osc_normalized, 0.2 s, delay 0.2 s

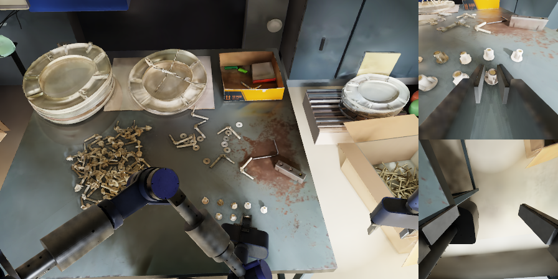R 420 -464 117, 1 1 -100, 1 -100 -1, 90. L 456 -37 25, 86 -8 -50, -9 -100 0, 18. Camera -71 23 1086, 63 9 -77, 13 -99 0

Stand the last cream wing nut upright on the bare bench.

[0.000, 0.000, 0.000, 0.000, 0.000, 0.000, -0.99, -0.002, -0.002, -0.001, 0.012, 0.002, 0.000, 0.21]
